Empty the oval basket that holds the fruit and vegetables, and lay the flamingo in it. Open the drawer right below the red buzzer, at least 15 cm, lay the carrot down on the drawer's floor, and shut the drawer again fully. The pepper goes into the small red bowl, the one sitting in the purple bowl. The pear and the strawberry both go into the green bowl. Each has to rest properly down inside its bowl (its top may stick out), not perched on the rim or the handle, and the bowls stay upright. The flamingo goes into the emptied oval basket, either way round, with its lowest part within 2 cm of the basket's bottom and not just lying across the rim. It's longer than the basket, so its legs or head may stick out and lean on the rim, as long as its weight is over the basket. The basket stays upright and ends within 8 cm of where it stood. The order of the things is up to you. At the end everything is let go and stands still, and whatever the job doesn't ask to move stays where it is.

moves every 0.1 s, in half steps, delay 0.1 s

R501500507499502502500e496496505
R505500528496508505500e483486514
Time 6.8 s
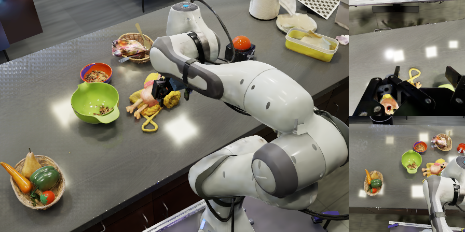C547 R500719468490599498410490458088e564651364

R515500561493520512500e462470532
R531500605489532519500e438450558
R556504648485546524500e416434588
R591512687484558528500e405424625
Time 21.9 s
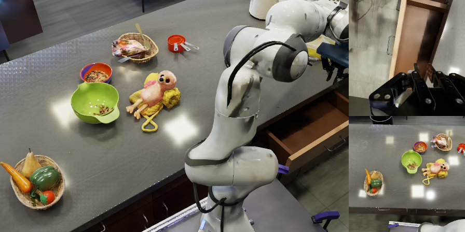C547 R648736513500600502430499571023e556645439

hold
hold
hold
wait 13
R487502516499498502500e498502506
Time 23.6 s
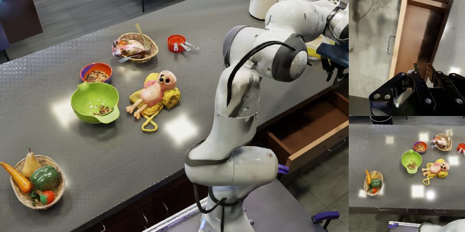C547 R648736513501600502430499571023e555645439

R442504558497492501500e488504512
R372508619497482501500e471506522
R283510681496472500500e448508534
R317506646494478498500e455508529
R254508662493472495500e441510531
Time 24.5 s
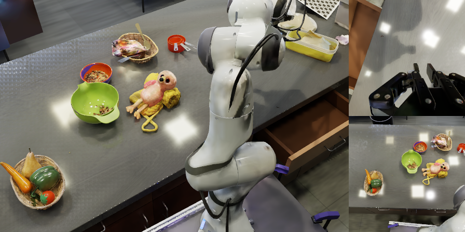C547 R584740554501600500414501551023e541646445

R161502550497466497500e423510506
R259500524497476497500e446508505
R132500494497466497500e419510496
R238500485497476497500e442508497
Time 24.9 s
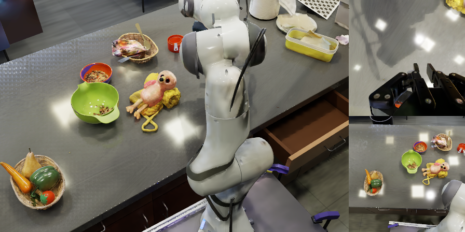C547 R536741562502600500407502536023e530647446

R124498432497464497500e418510484
R239498439497474497500e441508490
R142494370499464497500e420510472
R255494396497476497500e443508480
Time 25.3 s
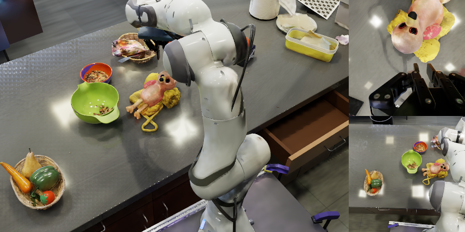C547 R484742554502600501402502520023e519648443

R174490316499466497500e425510461
R281490362499476497500e448508473
R220488277499468497500e435510454
R315488338499478497500e454508469
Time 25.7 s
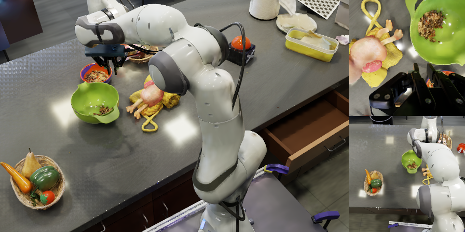C547 R437741530501600502400501504023e509649437

R274484257499470497500e444510452
R352486327499480497500e460508467
R327482255499474497500e453508452
R390486331497482497500e468508469
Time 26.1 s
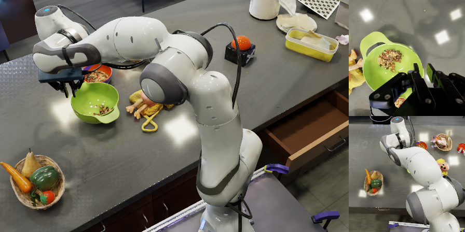C547 R404740497499600502401500489023e502650430

R379482276497478497500e464508456
R388480254498476499500e465508450
R421484314499482497500e475506463
R440484326499484497500e478506464
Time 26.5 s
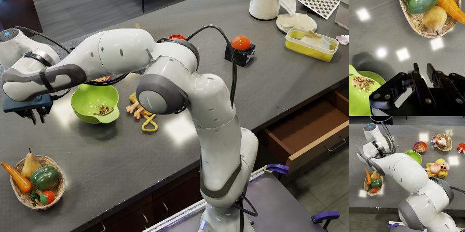C547 R384738462498600502403498477023e497650423

R467486385499490497500e485506478
R485490439497494497500e489506491
R497492477
R503494497
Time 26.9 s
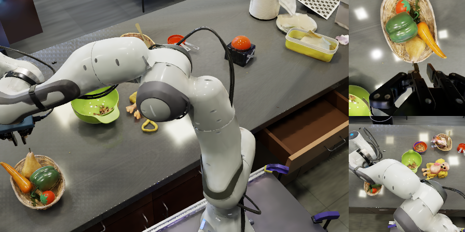C547 R378737443496600501404497472023e495650419

R506494502
R506494501
R506494502
R502496501
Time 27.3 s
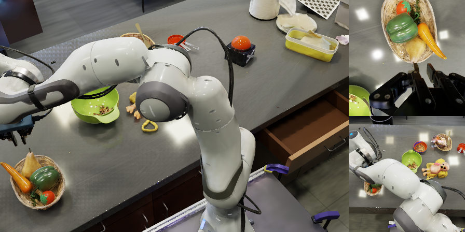C547 R378737443498600501404498472023e495651419

hold
hold
hold
hold
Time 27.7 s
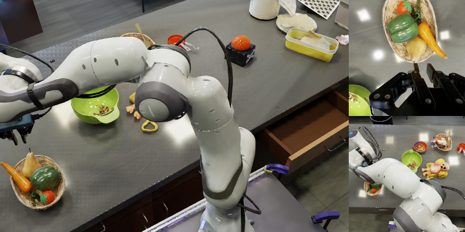C547 R378736444499600501404499472023e495651419

hold
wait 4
R502516501500502500539
R502532501500506500539
R502560501500512500536
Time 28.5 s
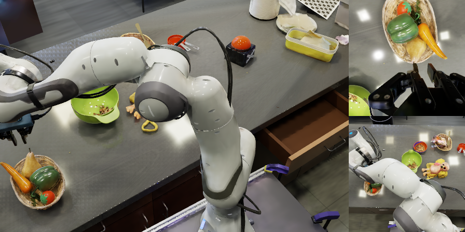C547 R378737443499600500404499472030e494651419

R502584501502518501527
R500582500501518503518
R499586502503514503509
R501580503503512503500
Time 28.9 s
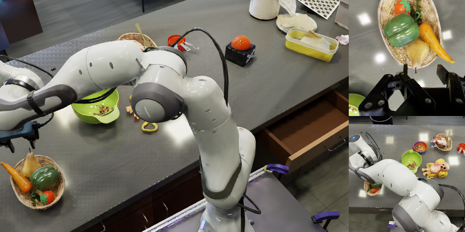C547 R378747443500600499403500477061e492653420

R500574504505510504500
R502552505505508504500
R502544505505506504500
R502538505505504504500
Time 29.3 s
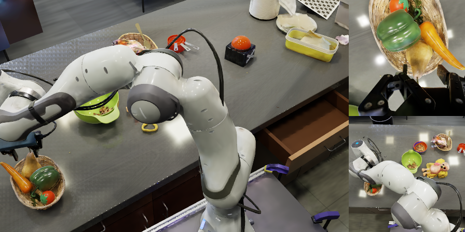C547 R378757443500600499402500480062e490655421

R501536507505504504500
R501534507505504504500
R501532507505504504500
R501528507506504502500
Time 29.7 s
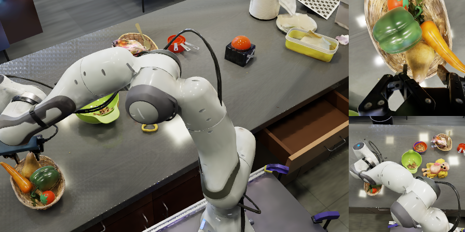C547 R378761442500600499402500480062e489656421

R501526507506504502500
R502526505505504504500
R502524505505504504500
R502520505505504504500
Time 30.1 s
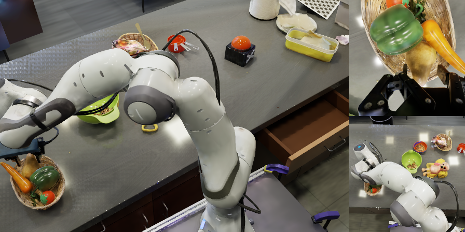C547 R378764443500600499402500479062e488657422

R502514505505504504500
R501508507505504504500
R501506507505504504500
R503506508506504502500
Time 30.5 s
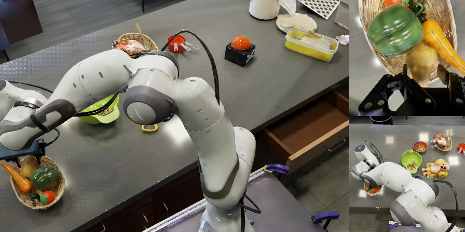C547 R378766442500600499402500479062e487657422

R504506506506504502500
R505504504506504502500
R504502500
R503498497
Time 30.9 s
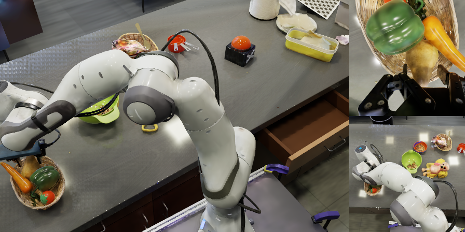C547 R378767444499600500402499481062e487657422

R503494497
R505492498
R504492500
R504494502
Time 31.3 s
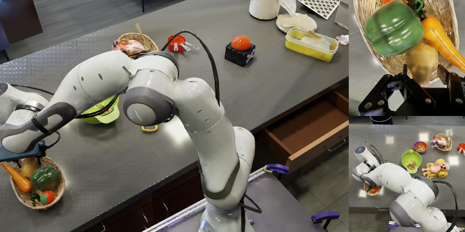C547 R378767443499600501402499481062e488657421

hold
hold
hold
hold
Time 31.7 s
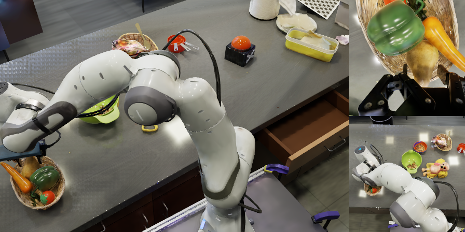C547 R378766443499600502402499482062e488656421

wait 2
R498502499498500499460
R498502499498500499460
R498502499498500499460
R498502499498500499460
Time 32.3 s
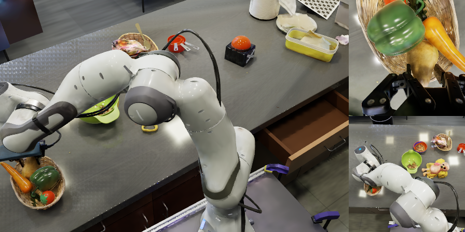C547 R378766443499600502402499482048e488656421

R498502499498500499460
R500502500498500499460
R500502500498500499460
hold
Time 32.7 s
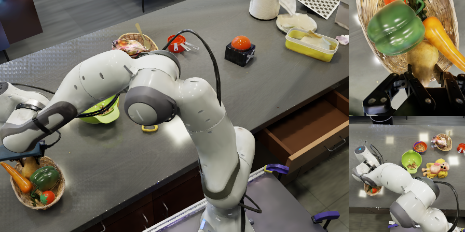C547 R378766443499600502402499482046e488656421

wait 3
R498486506
R494470513
R492432518
R489398521
R490370513
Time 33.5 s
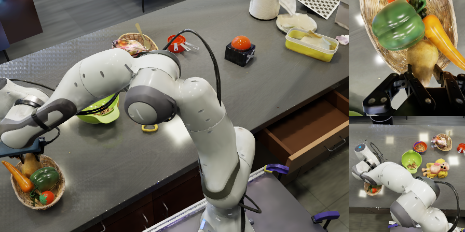C547 R378763446500600502402500483045e489656421

R494354504
R500348496
R501350492
R501394492
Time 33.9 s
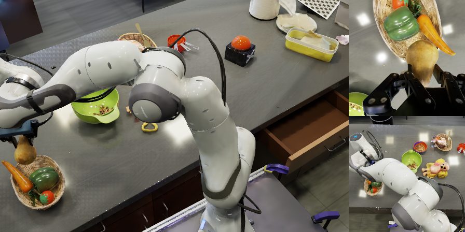C547 R377743448500600502401500483045e491654421

R499438491
R499476493
R499494493
R499496493
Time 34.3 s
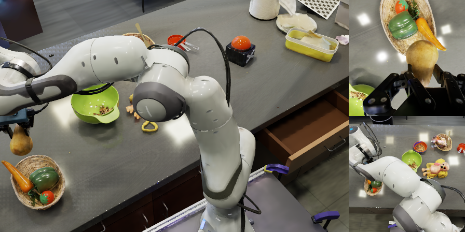C547 R378733448499600502401500483045e494652420

R496496494
R498496495
R497496497
R498496499
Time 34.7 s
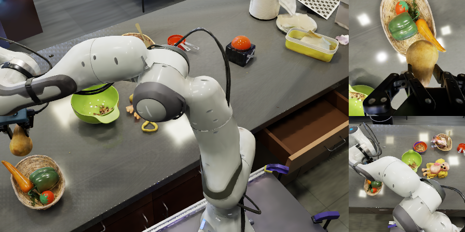C547 R378733447499600501402500482045e494652420

R498496499
R499496502
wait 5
R510500517500492500490
R522500536500486500490
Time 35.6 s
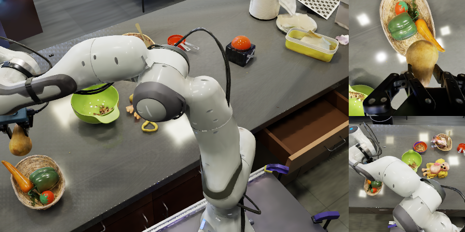C547 R377733447499600501402499481045e494652420

R535500561500476500490
R546500576500472500490
R556500583500468500490
R545500557500476500490
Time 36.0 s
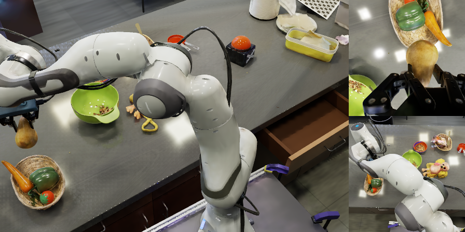C547 R380733456499600501405499470045e495651422

R547500553502476501490
R549502554502472501490
R554502567502468501490
R544502554502476501490
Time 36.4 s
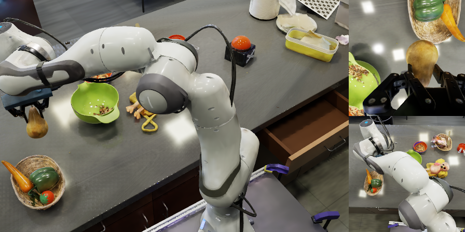C547 R386733466499600500410499457045e497650425

R546504559502476501490
R547504562502472501490
R552504572501468503490
R541502557501476503490
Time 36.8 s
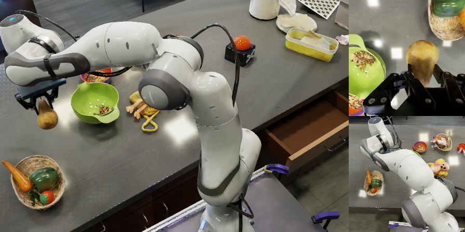C547 R391733476499600499417499445045e500650427

R544502560503476503490
R545502563504474502490
R550504572504468502490
R539504556504476502490
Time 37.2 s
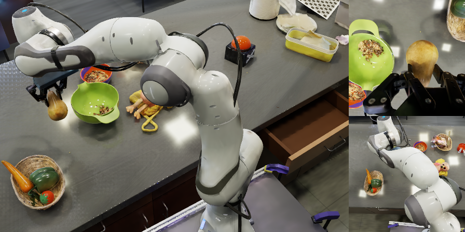C547 R397732486499600499425499434045e502649429

R541504561504476502490
R542504564504474502490
R546504574504468502490
R537504560503476503490
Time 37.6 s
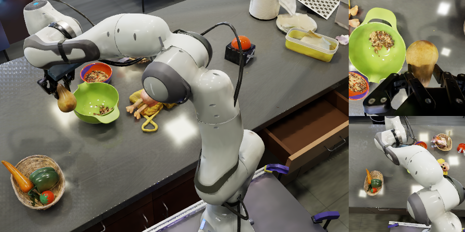C547 R403733495499600499435499424045e503649432

R538508564503476503490
R536514568503472503490
R538520578504468502490
R528520562504476502490
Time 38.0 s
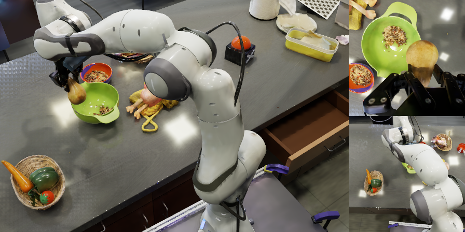C547 R409733505499600498446498416045e505649434

R523538562504482502490
R519552563503484503490
R520566570503484503490
R515554556504488502490
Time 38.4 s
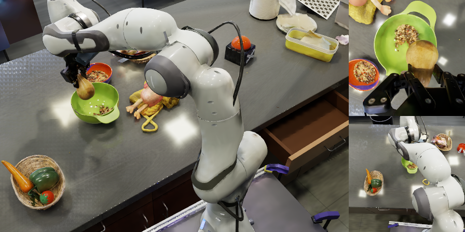C547 R414736513499600498455498411045e506651437

R511568544504494502490
R506578535
R504586530
R504574526
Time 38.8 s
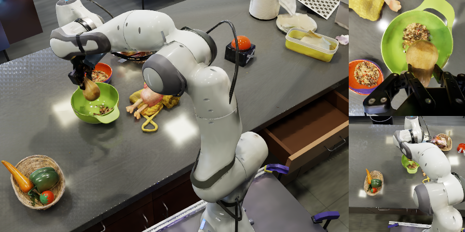C547 R417745519499600497458497409045e505653441

R504568521
R502558516
R502552512
R501548509
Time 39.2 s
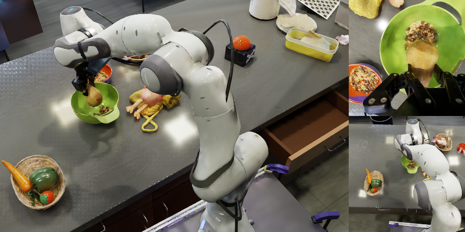C547 R417755521499600497458497409045e503656443

R501542509
R502536510
R502532510
R502530512
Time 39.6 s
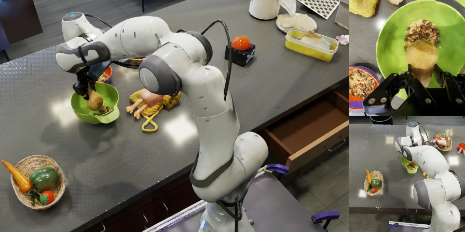C547 R417760521499600497458497409045e502657444

R502530512
R502530512
R502524510
R502520510
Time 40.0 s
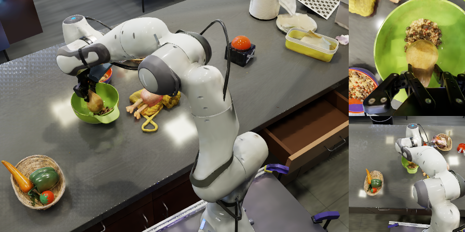C547 R417763521499600497458497409045e502657445

R502514510
R502510510506498501490
R502510510506498501490
R502510510
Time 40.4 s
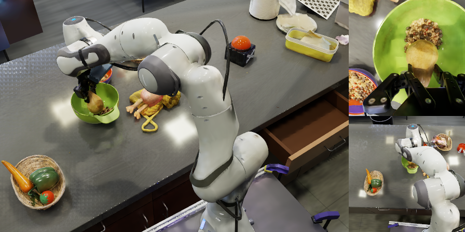C547 R417763521499600497459497409045e501658445

R503510508
R504506506
R503502503
hold
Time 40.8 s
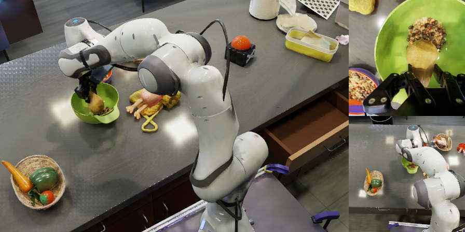C547 R418765522498600499459498409045e502658445

hold
hold
hold
hold
